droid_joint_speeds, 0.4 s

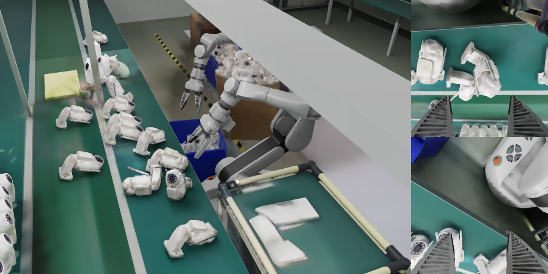R joints -42 -82 -36 -117 -110 69 -19, 265 -289 166, 36 30 -88, -63 78 1, 98. L joints -2 59 78 -100 41 -47 -61, 406 207 270, 55 -8 -83, 7 100 -5, 103. Base. Camera 829 1509 1268, -29 -77 -56, -94 35 0

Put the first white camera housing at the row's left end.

[0.00, 0.00, 0.00, 0.00, 0.00, 0.00, 0.00, 0.18, 0.00, 0.00, 0.00, 0.00, 0.00, 0.00, 0.00, 0.13, 0.050, 0.003, 0.000]
